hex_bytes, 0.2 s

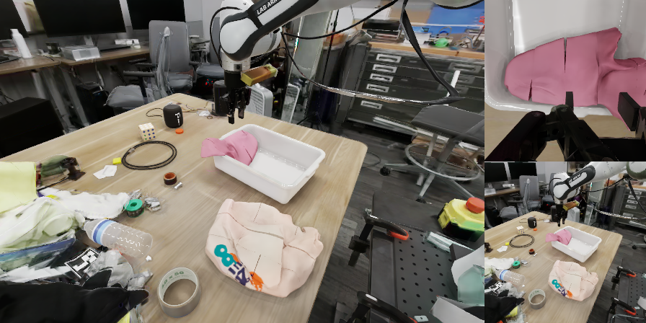R -13 345 749, 0 100 0, -61 0 -79, 46. Camera 540, 1 58 82, 100 -2 0

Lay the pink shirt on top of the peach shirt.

7F87F787A800800800712
